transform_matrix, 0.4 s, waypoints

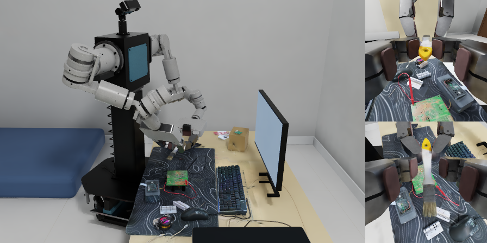R 383 -233 259, 2 74 -67, 100 -6 -3, 51. L 380 -204 250, 3 -99 -13, -100 -3 -3, 22. Camera 940 -1678 962, -32 88 -34, 94 34 0
right matrix: 0.064 0.998 0.020 0.383 0.666 -0.057 0.744 -0.233 0.743 -0.034 -0.668 0.259; gripper: 0.051
left matrix: -0.027 -0.999 0.030 0.380 -0.136 -0.026 -0.990 -0.204 0.990 -0.031 -0.135 0.250; gripper: 0.022

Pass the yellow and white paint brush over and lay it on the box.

right matrix: 0.062 0.998 0.021 0.384 0.662 -0.057 0.747 -0.260 0.747 -0.032 -0.664 0.259; gripper: 0.050
left matrix: -0.025 -0.999 0.029 0.379 -0.134 -0.026 -0.991 -0.198 0.991 -0.029 -0.133 0.252; gripper: 0.021
